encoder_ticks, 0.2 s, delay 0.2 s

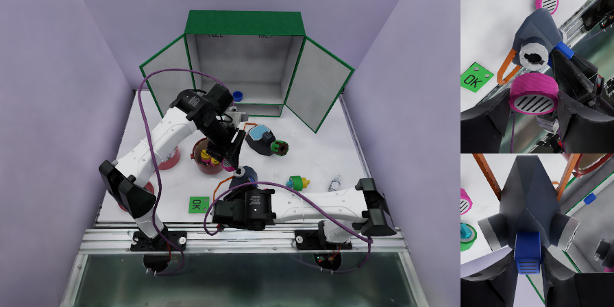R joints 86 92 75 -63 42 -48, 154 -25 180, 67 8 -74, 55 62 56, 24. L joints -39 99 108 -83 26 -11, 204 38 246, -9 -49 -87, -49 -73 47, 52. Camera -107 37 850, 49 0 -87, -1 -100 0
3023,3096,2902,1331,2528,1498,24,1601,3176,3276,1107,2341,1917,52

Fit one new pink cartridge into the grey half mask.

3021,3100,2904,1332,2523,1497,0,1584,3182,3239,1150,2329,1895,11
